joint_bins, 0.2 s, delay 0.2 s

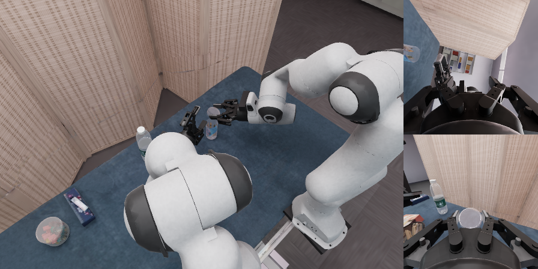R joints -14 3 11 -151 131 126 157, 531 -157 192, 76 58 -30, 59 -80 -4, 53. L joints 1 7 -14 -149 -128 98 12, 483 -52 293, 43 -89 14, 17 23 96, 85. Camera -26 308 1091, 45 -32 -83, -58 -81 0

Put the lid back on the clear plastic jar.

131 131 130 134 131 141 128 40 128 128 128 128 128 128 128 255
